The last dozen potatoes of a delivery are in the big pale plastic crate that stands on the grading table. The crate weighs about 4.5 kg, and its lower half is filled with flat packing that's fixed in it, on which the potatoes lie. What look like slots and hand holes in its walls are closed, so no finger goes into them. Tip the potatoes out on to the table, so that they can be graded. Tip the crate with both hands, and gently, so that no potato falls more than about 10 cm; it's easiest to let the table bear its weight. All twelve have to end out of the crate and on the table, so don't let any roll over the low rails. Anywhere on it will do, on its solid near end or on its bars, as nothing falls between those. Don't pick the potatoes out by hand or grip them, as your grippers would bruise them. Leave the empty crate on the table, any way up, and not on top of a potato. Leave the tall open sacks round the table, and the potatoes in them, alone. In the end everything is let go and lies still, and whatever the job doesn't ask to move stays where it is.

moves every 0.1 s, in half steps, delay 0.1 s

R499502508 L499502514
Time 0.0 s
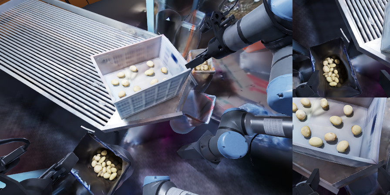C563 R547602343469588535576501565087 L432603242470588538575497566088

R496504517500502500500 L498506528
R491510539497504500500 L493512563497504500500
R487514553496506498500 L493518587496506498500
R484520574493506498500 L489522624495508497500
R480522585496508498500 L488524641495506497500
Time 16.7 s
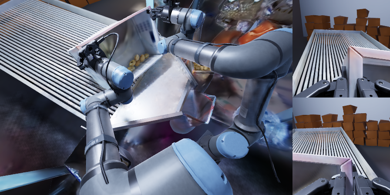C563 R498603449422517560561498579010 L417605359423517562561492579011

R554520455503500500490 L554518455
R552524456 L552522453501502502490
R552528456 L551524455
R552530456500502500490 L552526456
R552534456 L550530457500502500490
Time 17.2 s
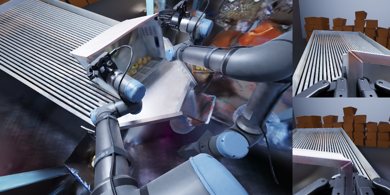C563 R510607438422515560561497580010 L429608349424515563562492578011

R550536457501502502490 L552532456501502502490
R549538459503500503490 L550536457503502503490
R549540459 L549536459503500503490
R547542460504500505490 L547540460504500505490
R546544461504500505490 L546542461504500505490
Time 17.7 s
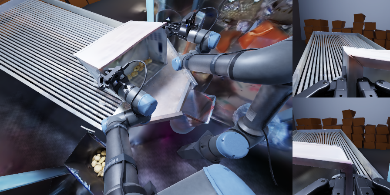C563 R522614429422511561561496579010 L440614340424511564563491577011

R540542466505500506490 L541540465504502507490
R535540470505500506490 L535540470504502507490
R526534478504500505490 L528534477504502507490
R521530482504500505490 L521532482504500505490
R512524490 L514524488
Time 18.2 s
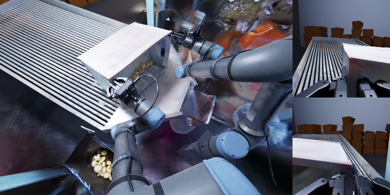C563 R530620422421504562561495579010 L448620333424503565564491576011

R509520492500500503490 L509522492
R503514497 L505516496
R502512499 L503514497
R498510501 L502512499
R498510501 L502512499
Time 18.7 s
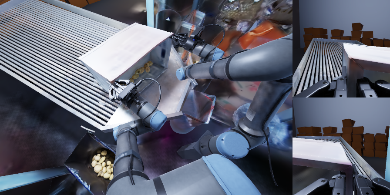C563 R532622420421502562562495579010 L450622332424501565564490576011

R498510501 L500512500
R498510501 L500512500
R498510501 L500512500
R498510501 L500512500
R498510501 L500512500
R498510501 L500512500
R498510501 L500512500
R498510501 L500512500
R498510501 L500512500
R500512503 L502514499497500500490
R501512502 L503514500
R501516502 L504516499498500501490
R503516503500500500490 L506518500
R501518507 L504520502498498501490
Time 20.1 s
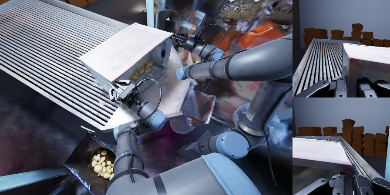C563 R532622420421501562561495579010 L450622331424500565564490576011

R501520510498498501490 L504520505
R497520515 L501518510496496501490
R494518518497496500490 L500518513
R489516525 L496516517
R486516527496496498490 L493514519496498498490
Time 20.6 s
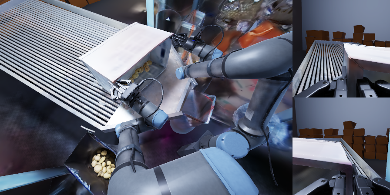C563 R531624423420499560560494580010 L451623333422499563563490577011

R485516529 L491514521
R483516530 L491514521496496498490
R483516530496498498490 L493514519
R483514530 L492514522496496498490
R483514530496496498490 L491514521
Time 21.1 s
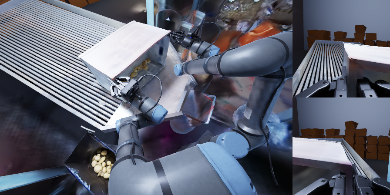C563 R528624429419499559559494581010 L449623337421499562561490578011

R485514529 L492514522497496500490
R483514530 L491514521
R485516529496498498490 L491514521
R483514530 L491514521496498498490
R482516528 L491514521496496498490
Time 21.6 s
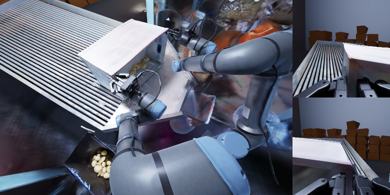C563 R525624435418500557557495582010 L448623342420499560560490580011

R483516530496498498490 L491514521496496498490
R483516530 L491514521
R500500500500500500490 L500500500500500500490
R500500500 L500500500
R512502480 L501502483
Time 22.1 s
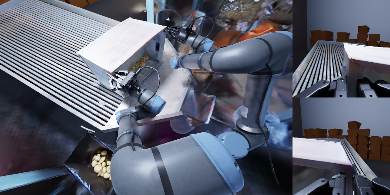C563 R523623438417499556556494583010 L447623345419499559558490580011

R502504496 L501504483
L504506483
L501504489
R503502503 L498504494
R503502503 L498504494
